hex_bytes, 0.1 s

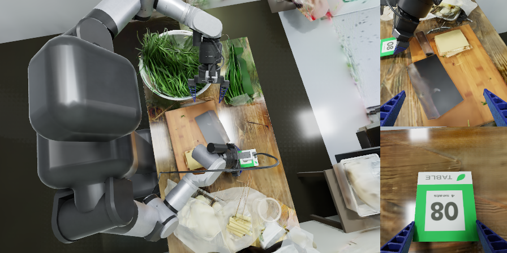R 242 1018 85, 66 75 10, 14 1 -99, 79. L 73 855 318, -3 58 -81, -100 1 4, 103. Camera 1057, 0 97 23, 100 0 0

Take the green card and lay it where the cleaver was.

7E780881F8008008004CE800800800800800800000
